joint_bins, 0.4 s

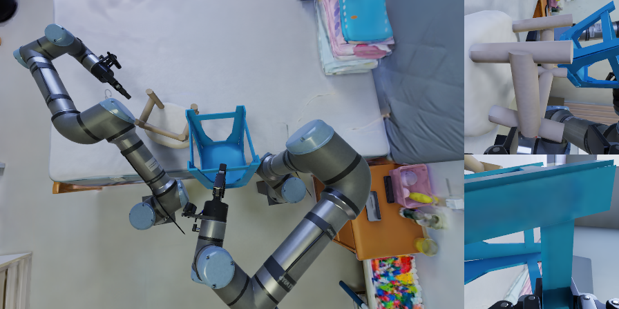R joints 35 -84 -94 -164 55 75, 135 -35 955, 92 -31 -26, 27 -2 96, 26. L joints 293 -152 -31 -166 75 84, 568 361 717, -77 -61 -18, -12 -15 98, 71. Camera 95 -31 1598, 13 -6 -99, -16 -99 4

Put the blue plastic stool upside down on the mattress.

72 131 98 154 92 123 1 128 128 128 128 128 128 207
